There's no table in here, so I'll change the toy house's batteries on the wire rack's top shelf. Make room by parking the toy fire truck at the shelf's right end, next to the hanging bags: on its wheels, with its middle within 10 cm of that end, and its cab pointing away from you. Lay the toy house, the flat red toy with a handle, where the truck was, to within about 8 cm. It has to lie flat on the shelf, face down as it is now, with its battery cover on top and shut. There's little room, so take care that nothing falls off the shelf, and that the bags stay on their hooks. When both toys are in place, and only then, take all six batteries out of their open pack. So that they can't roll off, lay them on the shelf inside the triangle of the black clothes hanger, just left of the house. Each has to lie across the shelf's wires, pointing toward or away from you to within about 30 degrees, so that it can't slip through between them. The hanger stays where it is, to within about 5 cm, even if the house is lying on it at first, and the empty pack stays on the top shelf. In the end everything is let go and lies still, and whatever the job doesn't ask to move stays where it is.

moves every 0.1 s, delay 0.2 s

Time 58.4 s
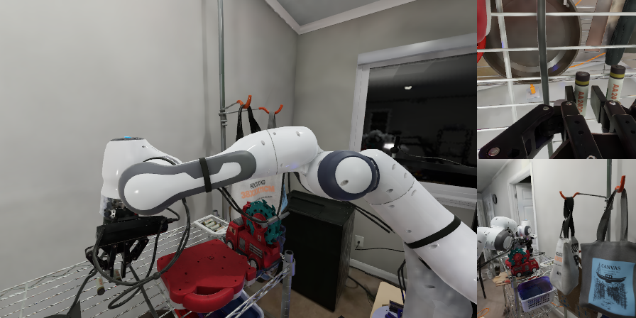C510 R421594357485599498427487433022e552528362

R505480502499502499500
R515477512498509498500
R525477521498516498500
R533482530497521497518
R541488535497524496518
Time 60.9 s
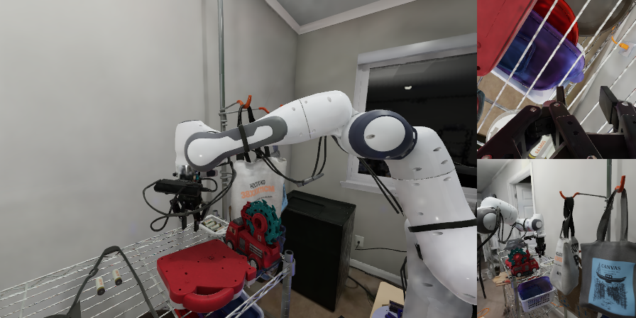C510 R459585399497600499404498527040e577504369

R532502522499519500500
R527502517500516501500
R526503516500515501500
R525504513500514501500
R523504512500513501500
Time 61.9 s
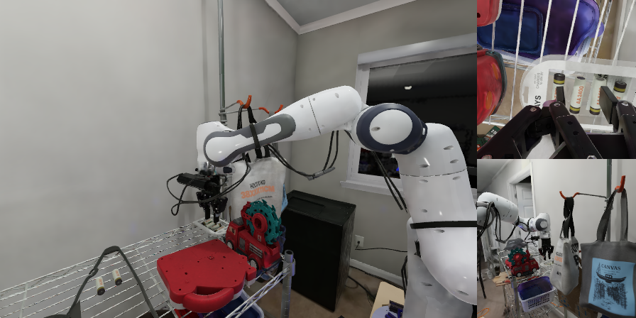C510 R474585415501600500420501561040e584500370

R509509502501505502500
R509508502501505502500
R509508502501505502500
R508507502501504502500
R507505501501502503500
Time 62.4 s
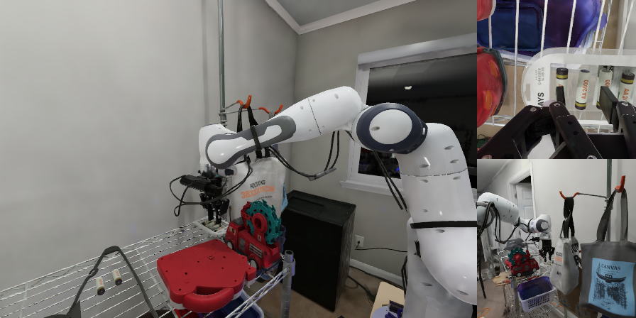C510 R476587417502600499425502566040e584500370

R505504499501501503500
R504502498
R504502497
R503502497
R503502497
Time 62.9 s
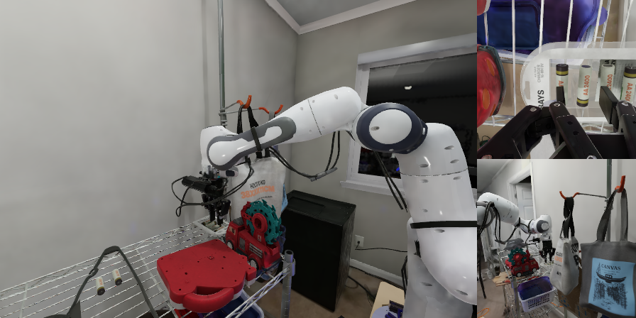C510 R477588418502600499427502568040e585500370

R504502496
R504502496
R502502497
R501501498
hold
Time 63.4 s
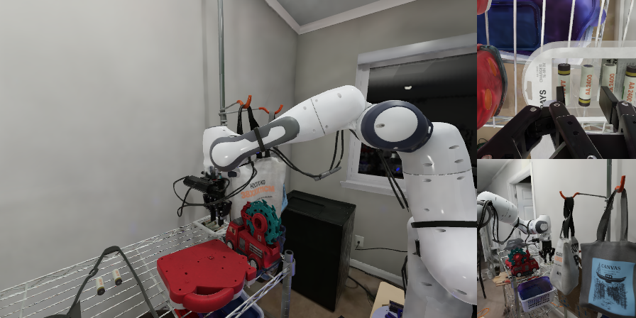C510 R478589417500600500427500568040e586499369

hold
R498500501
R498500501
R498500501
R498500501
R498500501
R498500501
R498500501
R498500501
R498500501
R498500501
R498500501
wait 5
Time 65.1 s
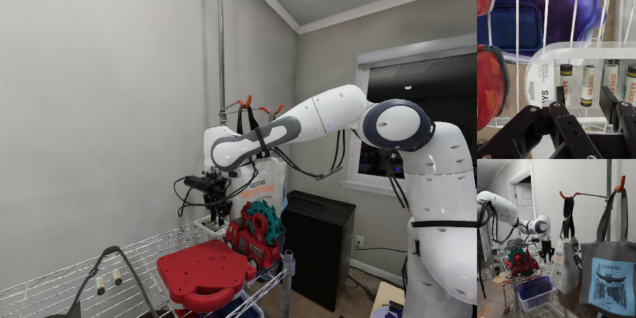C510 R478589417500600500427500568040e587499369

hold
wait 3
R502504499
R503508499
R503510499
R503512499
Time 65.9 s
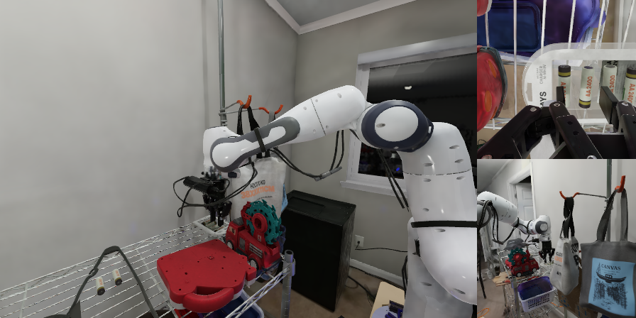C510 R478589417500600500427500568040e586499370

R504511498
R505511497
R504511497
R504512498
R503511498
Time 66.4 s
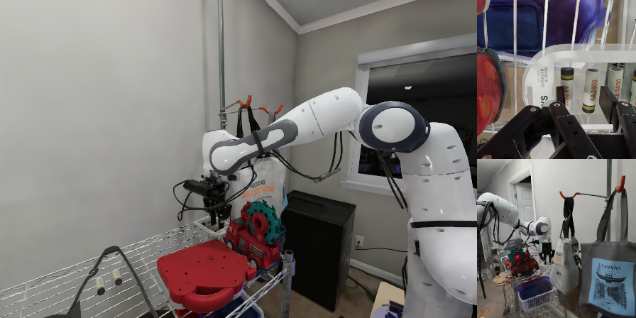C510 R478592417501600499427501568040e586499370

R503509498
R503507498
R503505498
R503504498
R503504498
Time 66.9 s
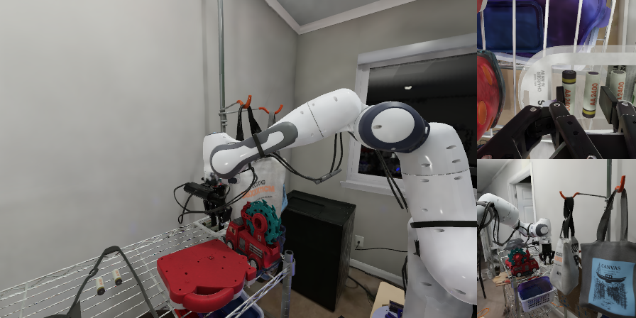C510 R478594417501600499427501568040e585500370

R503503498
R503500498
R503498499
R503498499
R503498499
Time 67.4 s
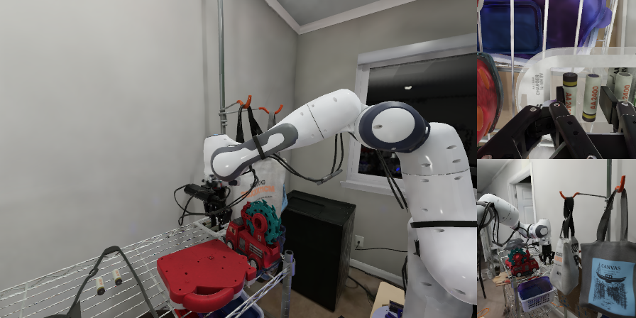C510 R478596417500600500427500568040e586499370

R502498499
R501498500
hold
hold
hold
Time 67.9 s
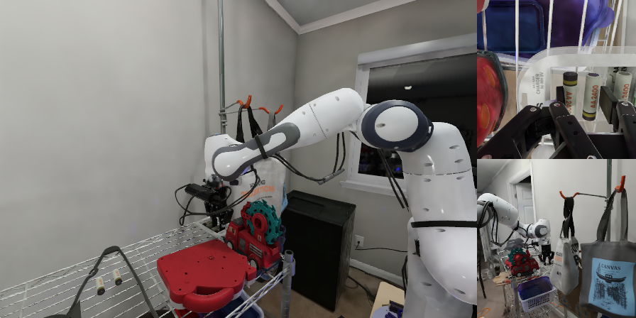C510 R479595416500600500427500568040e587499370

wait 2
R499500501500500499461
R500500501500500499461
R500500501500500499464
R500500501500500499473
R500500501500500499473
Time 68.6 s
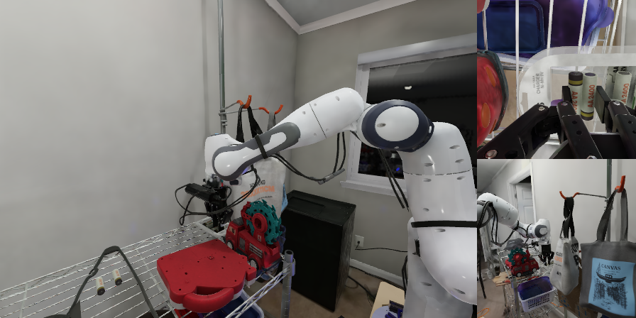C510 R479595416500600500427500568028e587499369

R500500501500500499473
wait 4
R499486501
R499472501
R494457494500493500490
R489448487500485501490
R484455475500480502490
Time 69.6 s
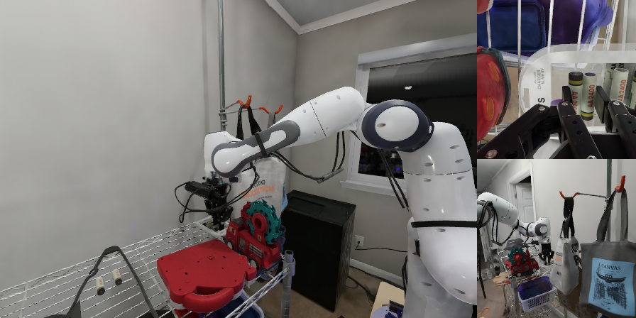C510 R479590416501600500427501568028e587499369

R479465467500477502490
R480478466500479501490
R478487464500478501490
R476492465500478500490
R476495468500479500490
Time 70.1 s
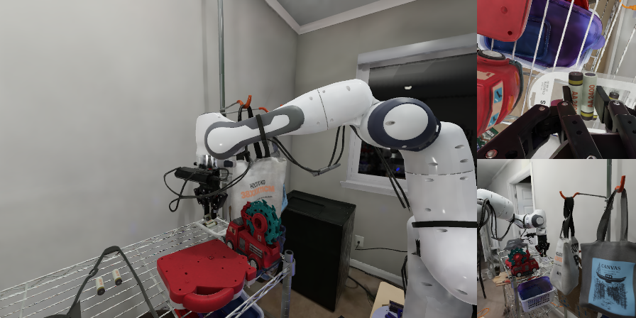C510 R472577405499600500413499550028e586498367

R473498468500478501490
R471499467500477501490
R473500469500479501490
R472500467501479501490
R471499466501478501490
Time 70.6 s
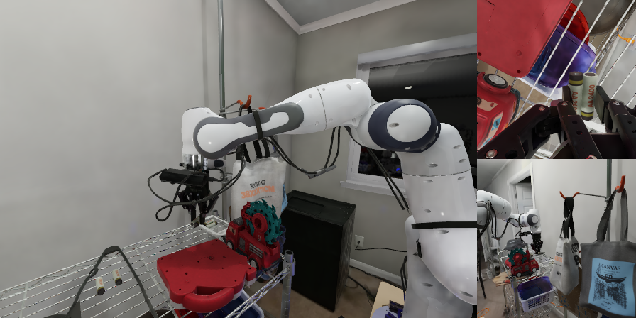C510 R465576392498600500404498529028e583500365

R472499468500479500490
R471499466500478500490
R469499466500477501490
R470500468500479501490
R470500467500479501490
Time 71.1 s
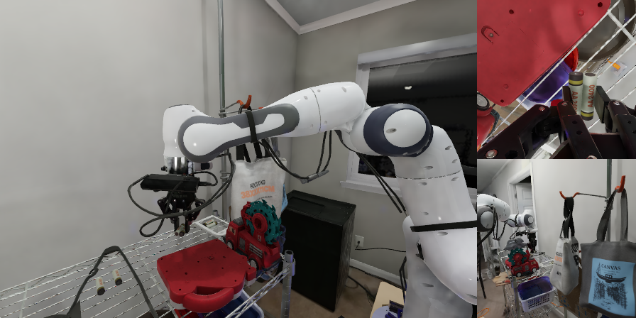C510 R455575377497600500400497503028e577503364

R469499465501478501490
R470499468501479501490
R469500466500478501490
R468501465500477501490
R469502467500479501490
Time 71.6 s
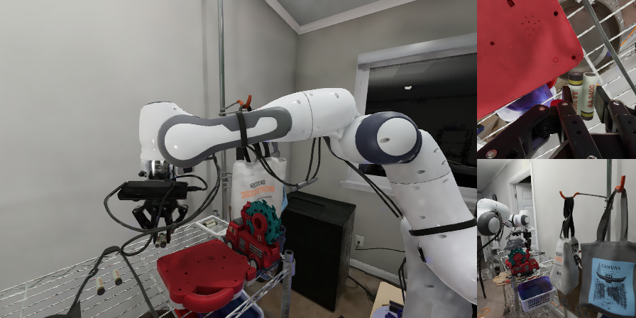C510 R447575365496600501402496482028e570508362

R468506466500478501490
R468510465500478501490
R469512468500479501490
R471520472501479501490
R474525477501479501490
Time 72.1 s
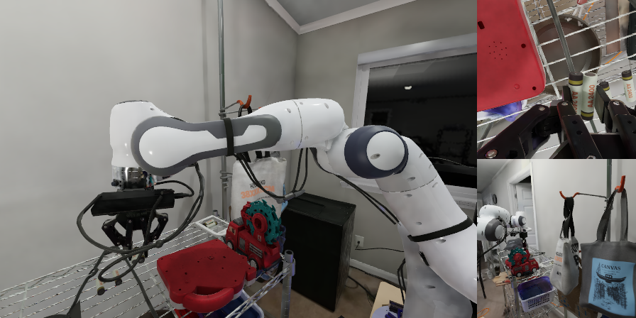C510 R438577352495600500409495459028e562515359

R477527481500480501490
R481521486500484501490
R484518491499488502490
R487515495499490502490
R489514496500492503490
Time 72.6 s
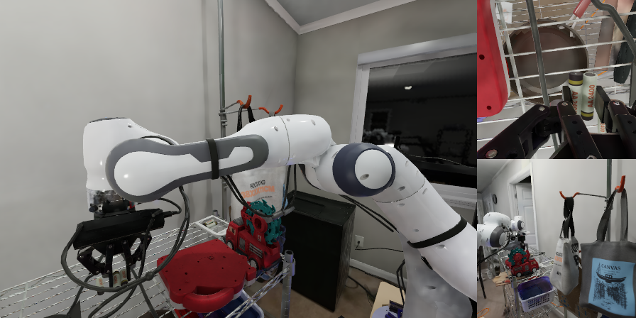C510 R432586344496600501419497442028e555523356

R488512497500493503490
R489512497500493503490
R490512496499493503490
R490511496499493504490
R491511496499494504490
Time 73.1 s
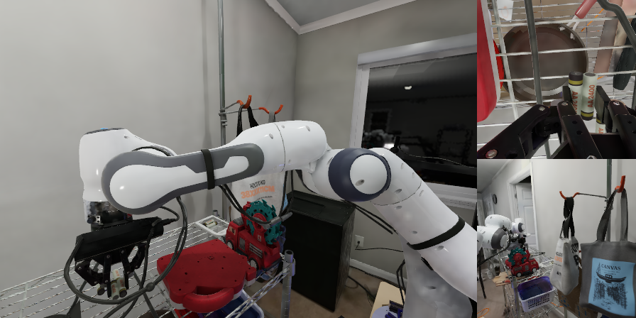C510 R431591343497600501422498437028e553526356

R492510497500494503490
R494508498500495503490
R495505498500495503490
R495503497500496503490
R495503498499496503490
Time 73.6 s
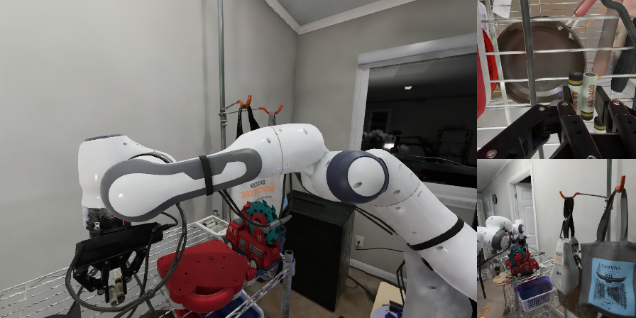C510 R430593343496600500424497435028e552527356

R495502498499496503490
R497502498500497502490
hold
hold
R501499501
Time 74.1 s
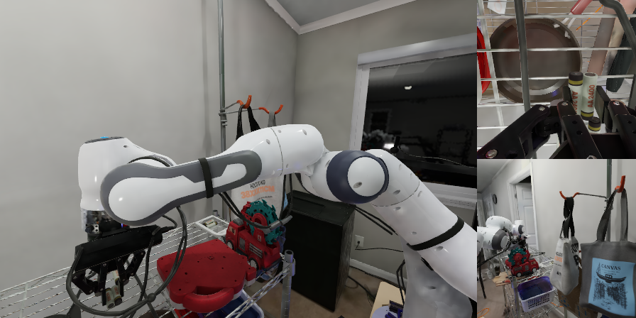C510 R428594342494600500426495433028e552527356

R502498502
R502498502
R502498501
R502498500
R502499500
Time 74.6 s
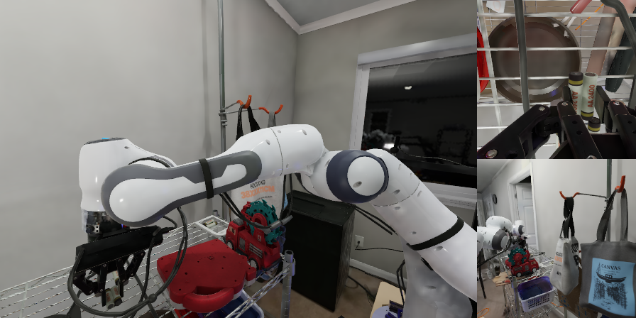C510 R428594342493600500426495433028e552527356

hold
hold
hold
hold
hold
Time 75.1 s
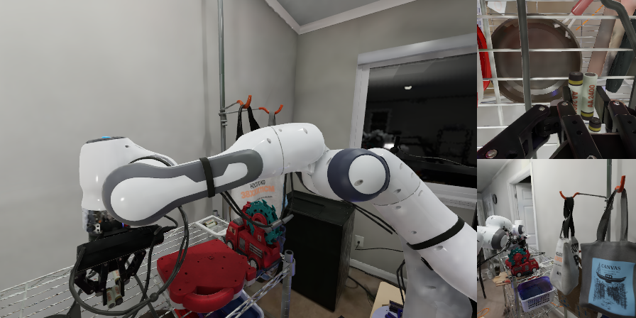C510 R429594342494600500426495433028e553526356

R499500500500500500514
R499499500500500500509
R499499500500500500509
hold
R500487500499502500500
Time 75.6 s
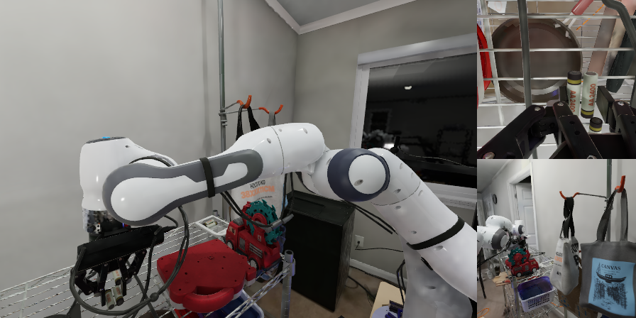C510 R429594342494600500426495433036e553526356

R501475500499504500500
R506461508499511499500
R513452514498518498500
R519457524498521497505
R523466531497522496505
